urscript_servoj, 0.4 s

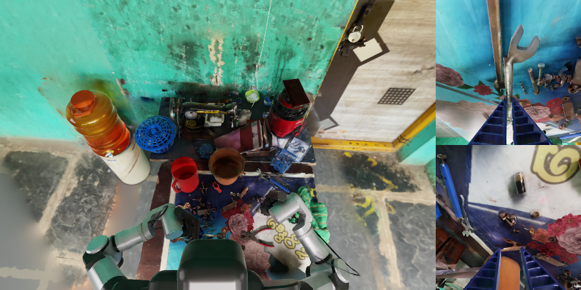R joints -23 -48 12 -116 -46 85 66, 415 -253 99, 36 7 -93, -80 53 -27, 29. L joints -41 46 -48 -119 63 79 -65, 271 42 59, -2 -32 -95, 100 -6 0, 9. Camera 33 -45 1310, 50 1 -87, -1 -100 -1
servoj([-0.4070, -0.8447, 0.2084, -2.0229, -0.8014, 1.4869, 1.1444]) # right
rq_move(183) # right
servoj([-0.7211, 0.8057, -0.8400, -2.0760, 1.0998, 1.3709, -1.1321]) # left
rq_move(233) # left

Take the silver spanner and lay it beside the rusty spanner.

servoj([-0.4217, -0.8548, 0.1775, -1.9327, -0.8382, 1.4649, 1.1125]) # right
rq_move(181) # right
servoj([-0.6562, 0.8591, -0.8393, -2.1511, 1.0719, 1.3462, -1.1483]) # left
rq_move(255) # left
